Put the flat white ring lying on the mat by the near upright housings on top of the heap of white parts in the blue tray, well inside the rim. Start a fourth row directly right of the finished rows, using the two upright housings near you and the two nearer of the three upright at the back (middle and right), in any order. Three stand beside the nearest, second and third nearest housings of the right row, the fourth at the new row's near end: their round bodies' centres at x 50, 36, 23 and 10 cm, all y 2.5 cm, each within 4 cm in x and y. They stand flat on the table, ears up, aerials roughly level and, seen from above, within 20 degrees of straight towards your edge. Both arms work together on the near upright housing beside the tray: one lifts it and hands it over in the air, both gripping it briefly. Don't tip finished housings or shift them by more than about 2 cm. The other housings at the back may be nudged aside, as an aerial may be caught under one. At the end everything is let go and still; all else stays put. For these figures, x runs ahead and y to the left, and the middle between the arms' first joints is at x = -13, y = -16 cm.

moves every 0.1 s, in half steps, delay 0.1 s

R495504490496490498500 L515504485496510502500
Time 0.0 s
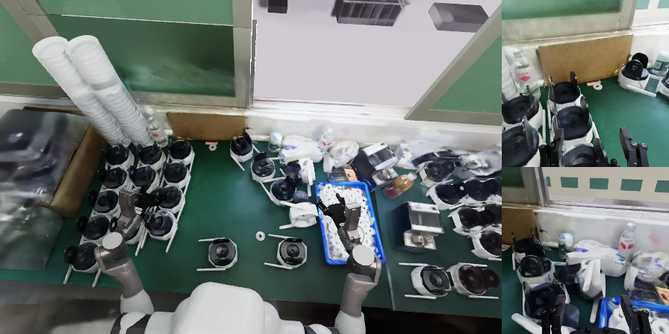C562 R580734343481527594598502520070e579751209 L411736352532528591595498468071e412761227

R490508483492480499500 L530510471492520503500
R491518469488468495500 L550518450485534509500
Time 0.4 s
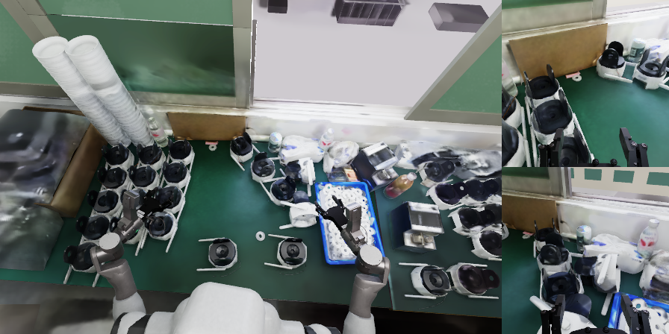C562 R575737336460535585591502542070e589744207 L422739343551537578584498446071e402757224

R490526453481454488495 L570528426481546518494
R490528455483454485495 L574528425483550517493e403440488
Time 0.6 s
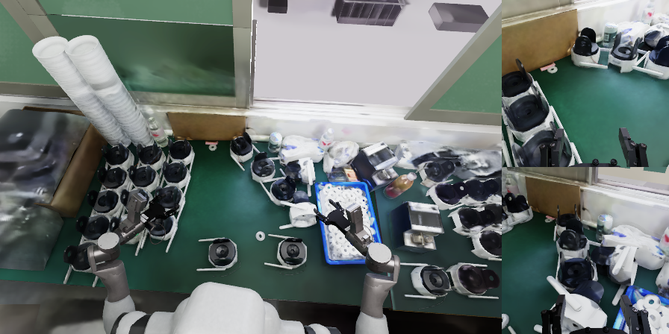C562 R573739331447542574582502557066e596737207 L429741335560545566574499433066e394753222

R488526455485452485500 L574528425484550519500e401432496
R486528453485452483500 L570534424486550523500
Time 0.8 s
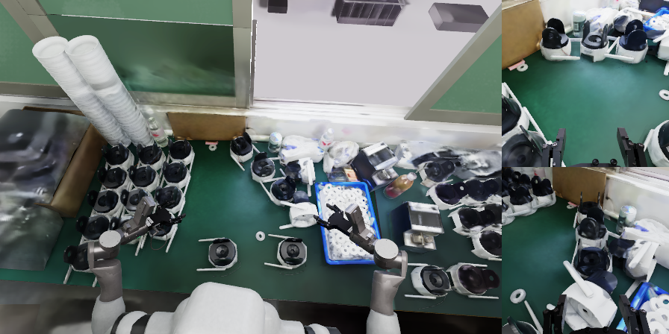C562 R571741326437548561570501571065e602731208 L436743328568552552561499421063e385747222

R486528453486452483500 L576528423488550523500
R484526455488452481500e555402527 L576526425490550523495e427426538
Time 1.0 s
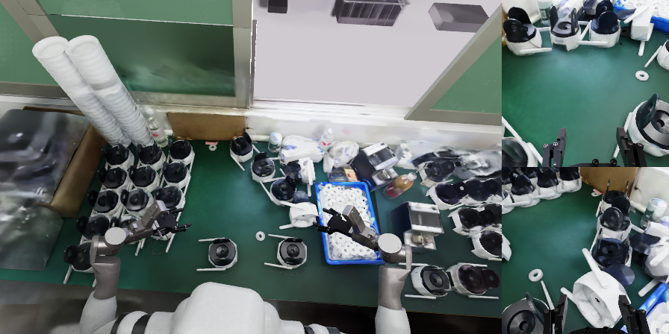C562 R569744321431555547556501583064e607723211 L444747320571560537546499411063e377741224

R486524455490452481500e551388532 L576524425492550523495e426418553
R486532449488452479494 L573546434494544523495
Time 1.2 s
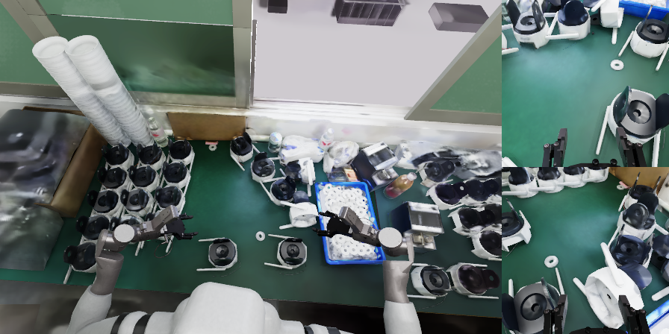C562 R567746317427560533541499591064e612713214 L452749312572566522530499405059e371734229

R486532451490452479494 L579558443498540520500
R476542458494456480494 L559552467499524510500e486474547
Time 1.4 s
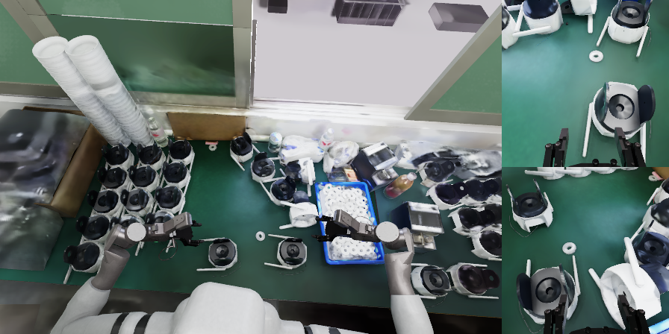C562 R565749312427566518524500597060e615702219 L459755307569571512517500401057e368730234

R469558463496460480500 L537540489500510504500e492484527
R475560472495478486500 L512526499
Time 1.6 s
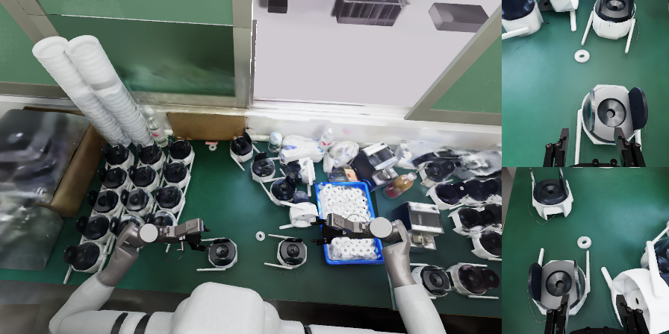C562 R561753310428569510511497599057e616688225 L463759306569572509513500401057e367728238

R484560477491490491500e493458541 L506508497
R489534489e499506512
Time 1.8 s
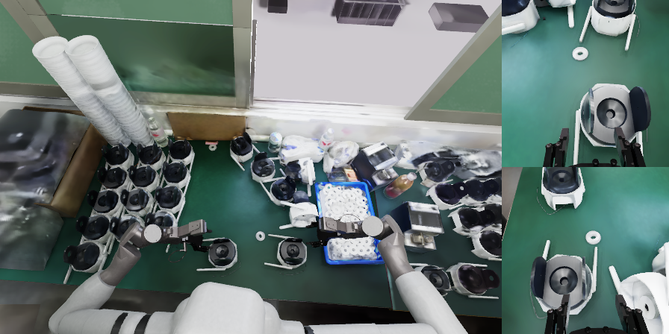C562 R560757308431572506507499600057e616679230 L464760305568573508513500401057e367728238

R494512495
hold
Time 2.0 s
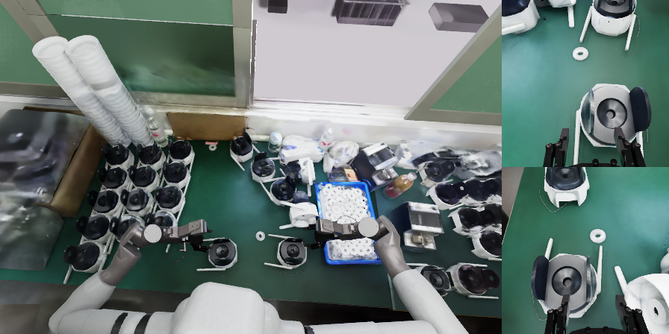C562 R559760307431572504506500600057e616680231 L464760305568573509513500401057e367728238

hold
hold
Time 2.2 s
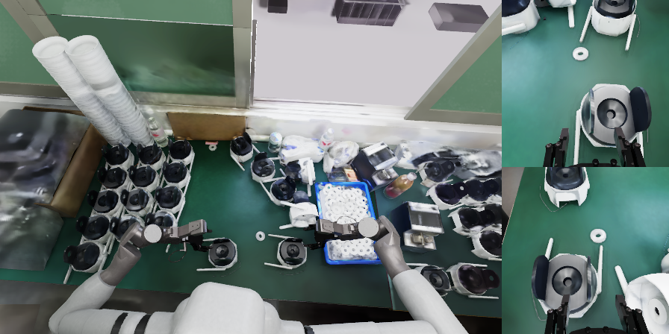C562 R559760307431572504506500600057e616680231 L464760305568572509513500401057e367728238

R484514501500500500491 L512514503500500498490
R468528505500498500491 L527528506500500498490
R462536497498496498487 L533534505498500500487
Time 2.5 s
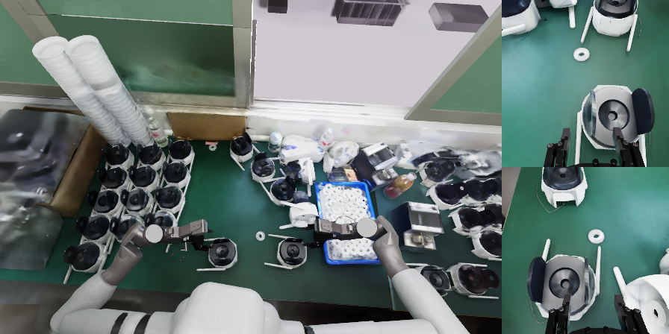C562 R556762308430572505507499600049e615678234 L466763306569572509513501401049e368730239

R463540495498496498491 L532534503498500500491
R469532495498498500491 L528528502498500500491
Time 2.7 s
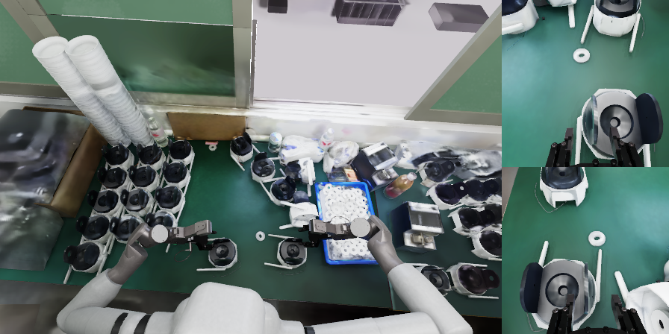C562 R552766308431572505506499600042e614677238 L469766307568572509513500401042e370733241

R475526494498498500495 L522522500498500500495
R486514497498498500461e501512508 L512512501500500500460
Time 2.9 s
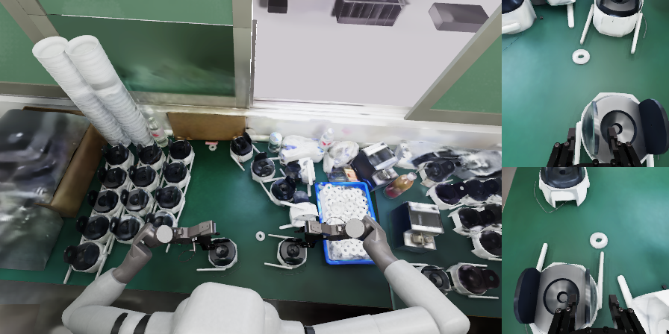C562 R550769308431572504505500600038e614677240 L472768307568572509513500401038e372734242

R496504496498498500463e502512498 L504504500500500500462
R500500500500500500476 L500500500500500500475
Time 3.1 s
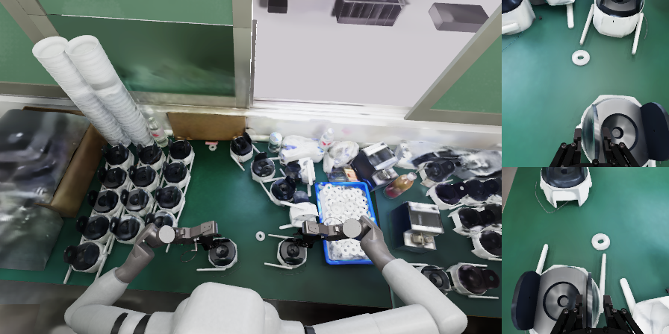C562 R549769308431572503504500600012e614677241 L472769307568572509513500401012e372735242

R502500500500500500489 L500500500500500500489
R502502500500500500489 L500500500500500500489
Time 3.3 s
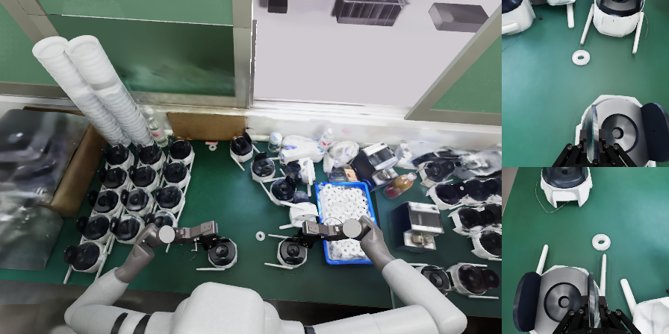C562 R549769308431572503504500600012e614678241 L472769307568572509513500401012e372735242

R502502500500502500489 L500500500500500500489
R502484500 L500484500
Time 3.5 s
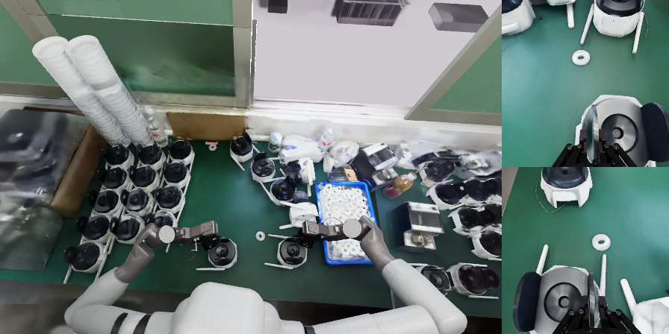C562 R549769308431572503505500600012e614678240 L472769307568572509513500401012e372735242

R502466500 L500466500
R496438504 L500438500
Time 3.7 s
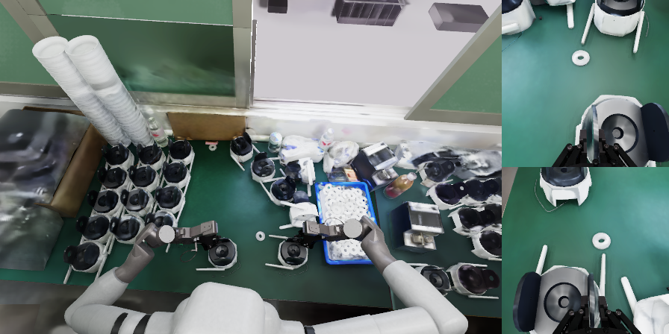C562 R550767307431573503505501600012e615678238 L472766307568572508513499401012e372734243

R496422504 L498422502
R495432506 L498436504
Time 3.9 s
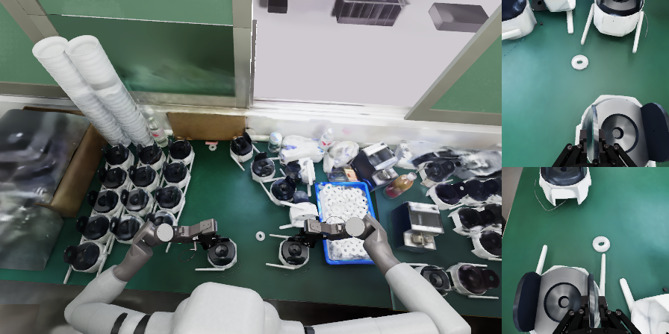C562 R550760307431573502505502600012e615678235 L472759306568572508513499401012e372733246

R495452506 L499456506e488476521
R496476502 L500478502e489480513
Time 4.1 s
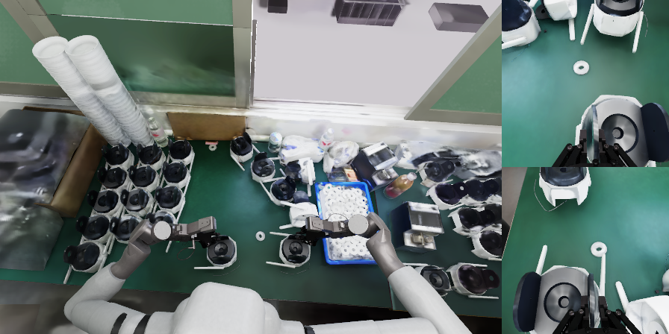C562 R550755308431573503505501600012e616679233 L473754307569572508513499401012e371732248

R498490500 L498494502
R498496498
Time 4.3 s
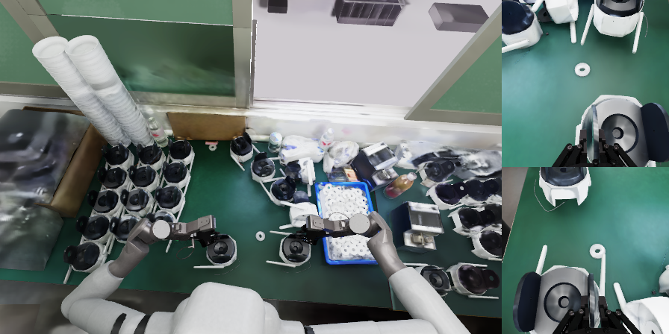C562 R550754308431572504505500600012e616679232 L472753307569572509513500401012e370730248

hold
hold
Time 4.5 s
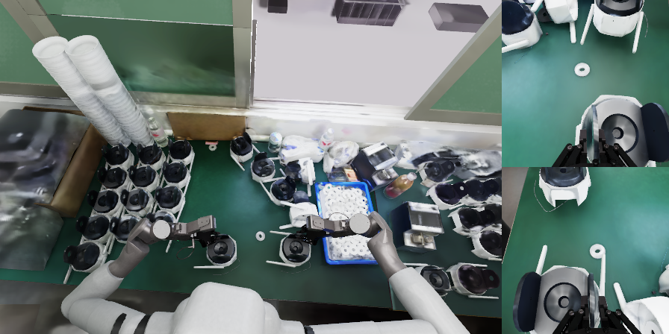C562 R550754308431572503505500600012e616680231 L472753307568572509513500401012e370730249

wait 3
R494498499500506500490 L490496527500492500490
R490498497500514500490 L481494556500484500490
R486496495502522502490 L468496595500466498490
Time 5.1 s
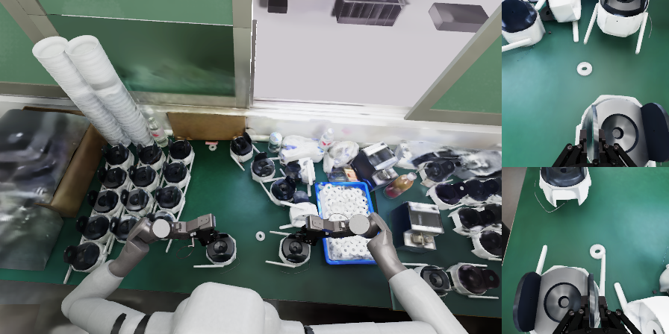C562 R549754307432573506510501599012e616684228 L471753311568573512518500402012e371731250

R484492495502524502490 L458498616500450498490
R476486496504524504490e485628439 L454498620500444500490
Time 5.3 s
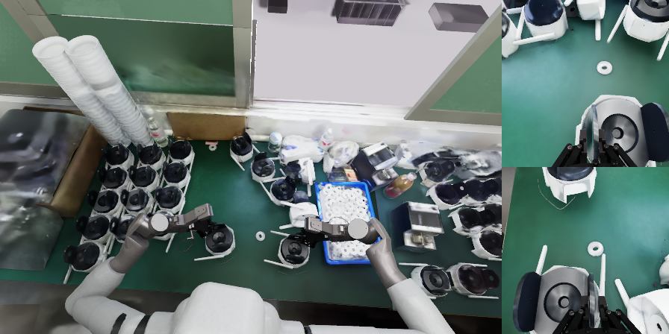C562 R548755306433574512519502598012e616695222 L466753323565573524535500406012e374734251

R478484500504524504490 L458496616500444500490e513502531
R479490494502524504490 L460494614500444498490
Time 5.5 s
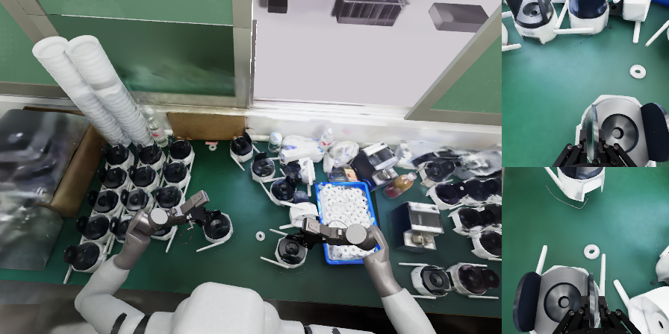C562 R546754306434573519528501596012e615705217 L463753334560572535552499414012e375735254

R481496492502526502490 L446502621500440502490
R457496508500518502490 L439504634500432504490e509474559
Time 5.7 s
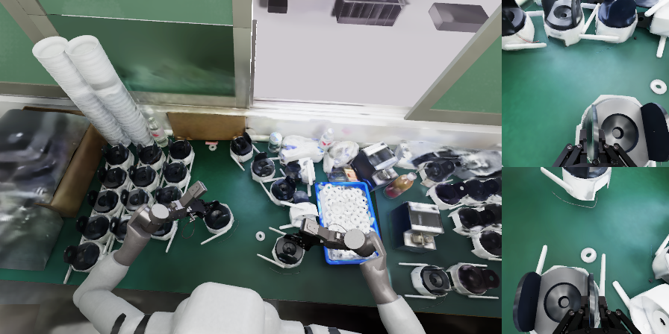C562 R545753306436573525537500593012e613710214 L460752343554571544564499423012e375732257

R436496526500510502490e518456543 L440504640498428504490e534496569
R428498544502494498490 L442502644498424502490e567520577
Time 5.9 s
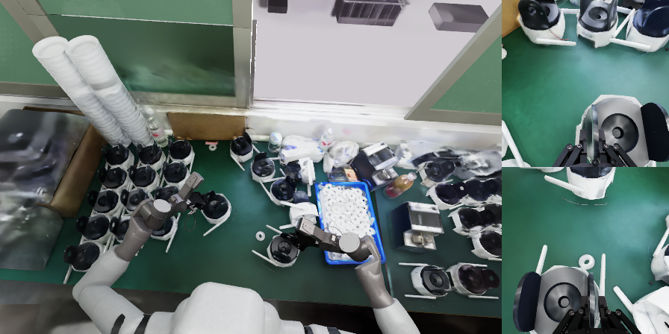C562 R538753308436571528542501591012e614709216 L455753353545572553577499436012e377732262

R426498555502482496490 L446502645498424502490e591534582
R418492577502476498490e458604640 L452502645498424500490e606532587
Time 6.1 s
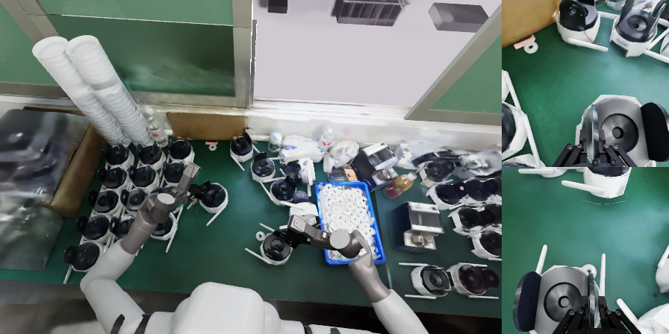C562 R533754310436573525539502592012e614710223 L450753365531572562589500455012e383734268

R394482594504470500490e438610668 L462502638498426500490e610514591
R376478597506466499490e427580683 L474512619498438498490e595496580
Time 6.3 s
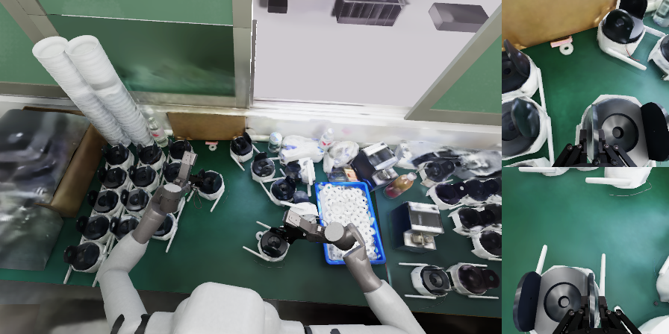C562 R528755316435573521533503594012e610718234 L445753379513572568598500481012e392735276

R376476595506466499490e423542677 L485522602500450498490
R391476586506470501490 L487556563500470500490
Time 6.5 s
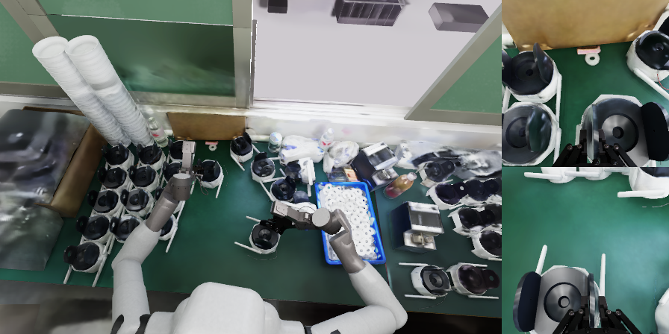C562 R515754325433573513521502598012e603724249 L443755390500572569600500500012e400735282

R410484576504476502490 L500582528498490500490
R416490570502478500490 L499576506
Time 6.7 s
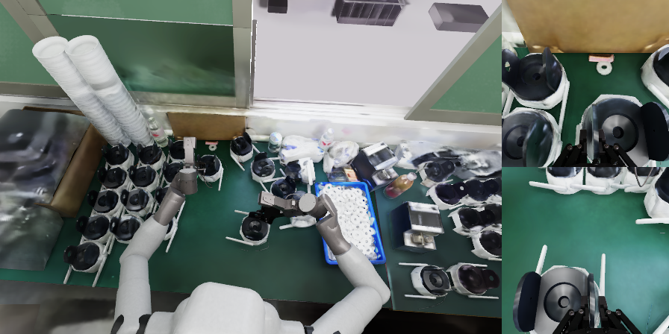C562 R506753332431572508512501599012e595725262 L443762394498572570600499504012e403735284

R417492567500478500490e431462602 L498556498
R417492565500478500490e428450597 L500526498500500500525
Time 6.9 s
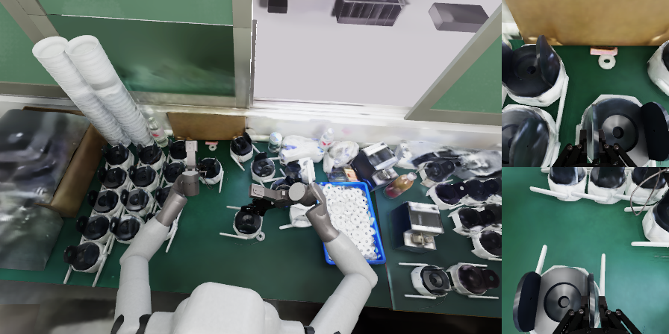C562 R497752338430572501503501600012e588722272 L443767394498572569600500504012e403736283

R422494571502478498490 L498512498500500500525
R436494554502482500490 L498502500500500500520
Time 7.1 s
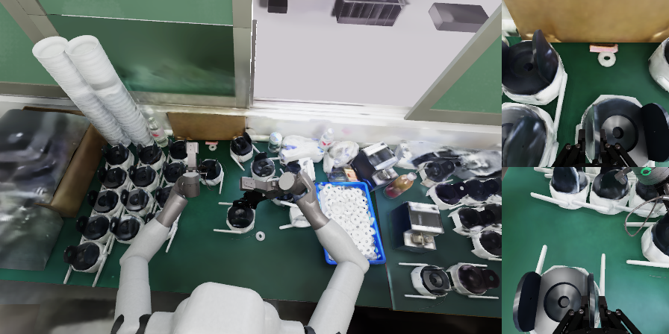C562 R489752345431572496495501600012e580718281 L443768394498572569600500504031e403736283

R453496540502488500490 L500504500500500500505
R480498520e480464524 L501476488500508500515
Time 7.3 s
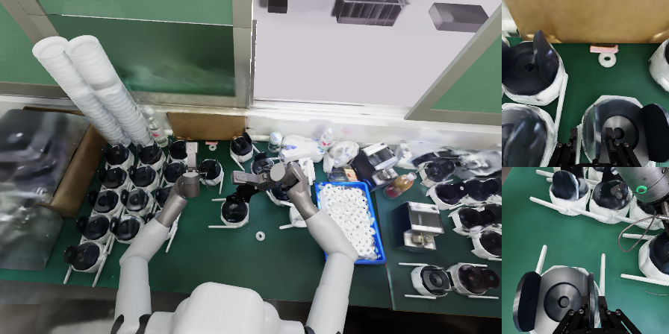C562 R484752349431572493490500599012e574715286 L443768394498572569600500503035e403736283

R493498509e503466512 L502448476500516500515e461480495
R509502507 L512434449504534500516e426472476
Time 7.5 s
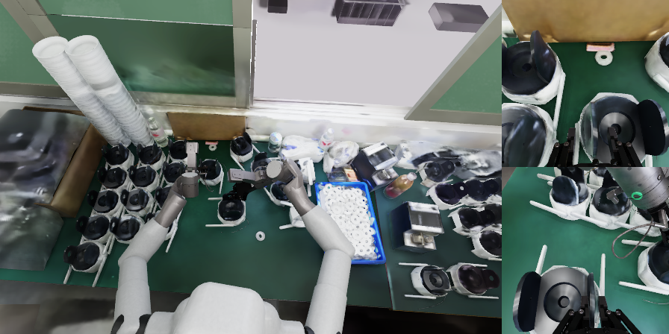C562 R482751349431572492489500599012e573713287 L444764391503573568600499498048e399735282

R506502505 L524436428508550501508
R502500504 L530454411508556499505
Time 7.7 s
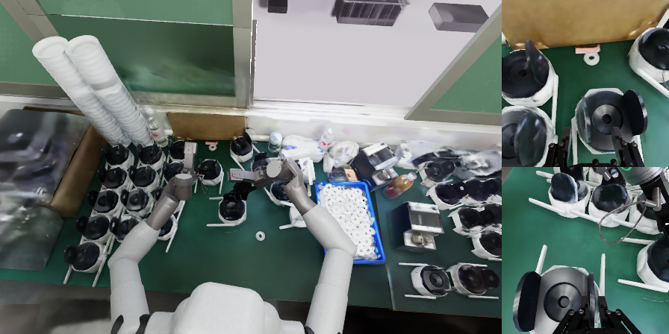C562 R483751349431572492489500599012e574712287 L447757384515571569598499480055e390732278

Re508476503 L530468409506556499500
Re510472503 L528474407506554499500e409432448
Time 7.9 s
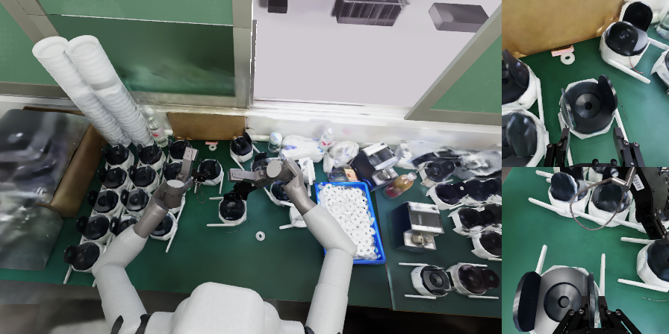C562 R482751349430571492489500599012e574710288 L451753375531569566591498460055e381727273

R508502503 L530474407506554499500e417424451
L528472409506556499500
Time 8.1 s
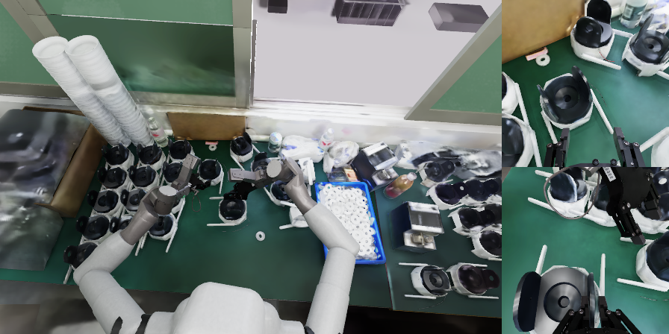C562 R483751350432573493489500599012e575709288 L455750365544567560581498442055e373720268

L530470411506556497500
Re506476503 L529468413506554497500
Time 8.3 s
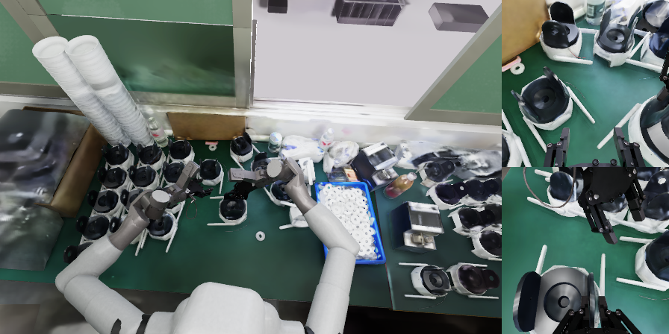C562 R483751350431572493489500599012e575708288 L459747356557565550567498426055e367714263

Re508472503 L530468411506554495500
R504500502 L532468411504554496500
